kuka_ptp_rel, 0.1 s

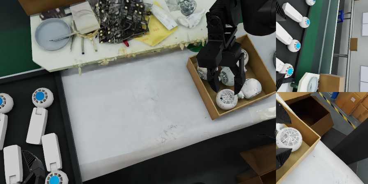R joints 56 -119 -29 -96 -35 -11 88, 289 -349 81, -61 16 -78, 74 47 -48, 49. L joints 3 7 8 -156 15 77 -3, 474 224 200, 94 -14 -30, -14 -99 2, 94. Camera 233 21 889, 24 -19 -95, -61 -79 0

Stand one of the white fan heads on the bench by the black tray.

R: PTP_REL {A1 0.55, A2 -1.69, A3 1.05, A4 2.05, A5 -1.42, A6 -2.36, A7 -0.33}
R: GRIP(47.5)
